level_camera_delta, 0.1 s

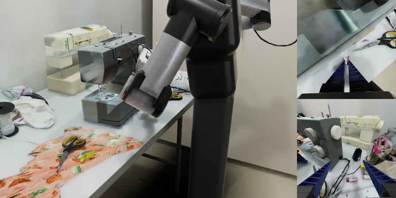R 70 396 1541, -96 28 -10, -10 1 99, 103. L -13 554 1217, -16 85 50, 86 -12 50, 12. Camera 586, 0 39 92, 100 0 0

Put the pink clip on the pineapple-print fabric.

L503482486510514495488
